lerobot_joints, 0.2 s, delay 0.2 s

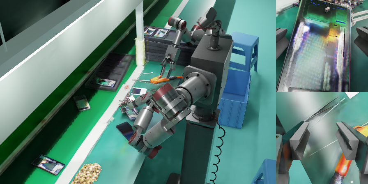R joints 137 -39 -96 -123 91 115 4, 276 -294 102, 18 38 -91, 91 -42 0, 39. L joints 54 86 -23 -100 -3 72 -58, 401 26 19, 51 -51 -70, -60 -79 14, 81. Camera -254 1518 1251, 31 -77 -56, -93 -37 0
{"right_j1.pos": 137.4, "right_j2.pos": -39.3, "right_j3.pos": -95.5, "right_j4.pos": -123.2, "right_j5.pos": 91.1, "right_j6.pos": 114.8, "right_j7.pos": 4.2, "right_grip.pos": 47, "left_j1.pos": 54.3, "left_j2.pos": 86.4, "left_j3.pos": -23.5, "left_j4.pos": -99.6, "left_j5.pos": -3.3, "left_j6.pos": 71.5, "left_j7.pos": -58.3, "left_grip.pos": 98}

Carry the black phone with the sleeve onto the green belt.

{"right_j1.pos": 137.4, "right_j2.pos": -39.3, "right_j3.pos": -95.5, "right_j4.pos": -123.2, "right_j5.pos": 91.1, "right_j6.pos": 114.8, "right_j7.pos": 4.2, "right_grip.pos": 48, "left_j1.pos": 53.8, "left_j2.pos": 85.5, "left_j3.pos": -19.9, "left_j4.pos": -100.0, "left_j5.pos": -2.3, "left_j6.pos": 71.3, "left_j7.pos": -54.1, "left_grip.pos": 100}
